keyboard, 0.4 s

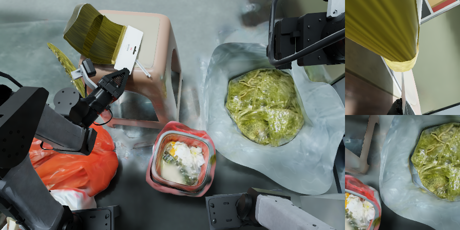R 214 300 224, -5 88 47, 100 0 10, 94. L -140 531 315, 56 8 82, 45 -86 -23, 1. Camera 1011, 0 95 33, 100 1 0

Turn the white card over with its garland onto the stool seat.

L> a8 w1 k1 l1 x1
